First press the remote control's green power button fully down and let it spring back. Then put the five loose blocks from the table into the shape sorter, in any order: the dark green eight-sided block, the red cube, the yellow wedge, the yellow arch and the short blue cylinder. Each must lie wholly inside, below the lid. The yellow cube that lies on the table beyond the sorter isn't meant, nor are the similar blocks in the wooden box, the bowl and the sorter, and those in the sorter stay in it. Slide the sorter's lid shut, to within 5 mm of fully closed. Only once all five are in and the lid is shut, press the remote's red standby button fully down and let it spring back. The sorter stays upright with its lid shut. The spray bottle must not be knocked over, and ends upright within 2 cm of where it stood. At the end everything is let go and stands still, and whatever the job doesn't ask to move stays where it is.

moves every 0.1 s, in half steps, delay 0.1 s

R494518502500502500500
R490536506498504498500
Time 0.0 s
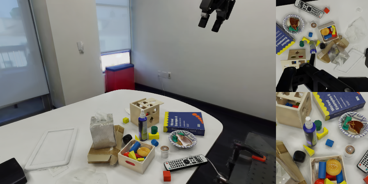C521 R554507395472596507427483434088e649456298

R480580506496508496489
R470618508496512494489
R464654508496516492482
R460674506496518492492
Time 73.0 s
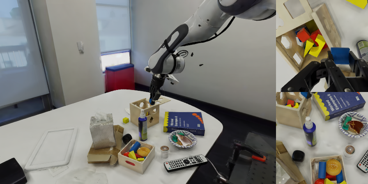C521 R516607487477597513517517403032e583485393

R452520636504522502490
R462518600504516502490
R474510558502508500490
R484498532
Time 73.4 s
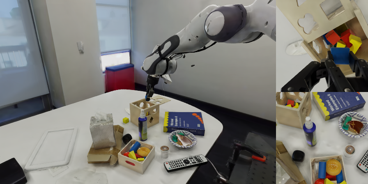C521 R511611505477596519505521402032e578502398

R490488514
R496484506
R500484502
R500488498
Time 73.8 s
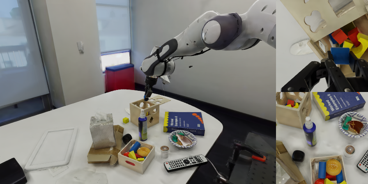C521 R509611508477595520504522402032e577507398

R502494496
R502500496
R502504496
R502502498
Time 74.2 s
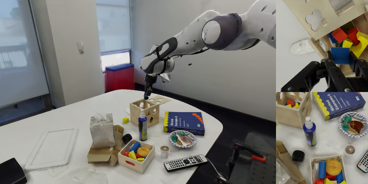C521 R509610508478596519504520402032e577507398

hold
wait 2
R496502502502488500490
R492504504506474498490
R484508508514448494490
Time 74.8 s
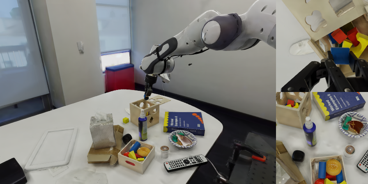C521 R509610508479596519506521402032e577508398

R476512512520428492490
R476518512520426492490
R478520514518432496490
R484536516512452500490
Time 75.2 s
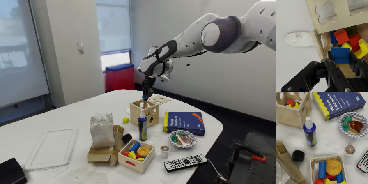C521 R507612508479596520537527411032e576511399

R488550514508470502490
R492566514506482504490
R492574512504490506490
R490568512504494506490
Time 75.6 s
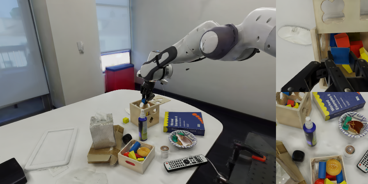C521 R506620509479596519551528418032e577517400

R488558514504496508490
R486534516506496508490
R486514516506496508490
R486500516506496508514
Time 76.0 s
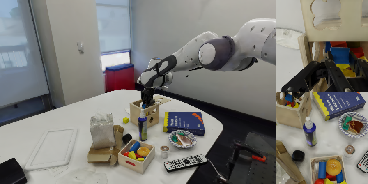C521 R507629508478596519551527419032e576526400

R486492514504496508509
R486492512504496506509
R488496508504496506500
R492500506502496506500
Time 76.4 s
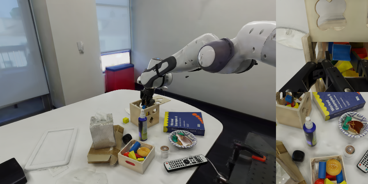C521 R506628510477595520551529419041e576528400

R496502504
R500500504
R500500504
hold
